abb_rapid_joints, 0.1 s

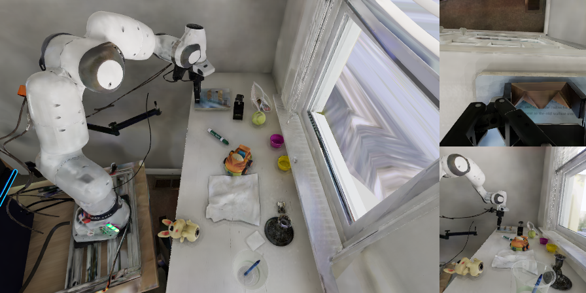R joints 42 19 -2 -104 2 122 56, 478 414 25, -4 1 -100, 27 96 0, 64. Camera 311 -471 720, 19 60 -77, 95 -31 0
MoveAbsJ [41.8,18.6,-1.7,-103.6,1.9,121.8,55.5], vmax, fine, tool0;
g_MoveTo 63.8;

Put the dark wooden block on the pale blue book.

MoveAbsJ [42.5,19.6,-2.3,-102.1,0.1,122.4,57.8], vmax, fine, tool0;
g_MoveTo 23.4;
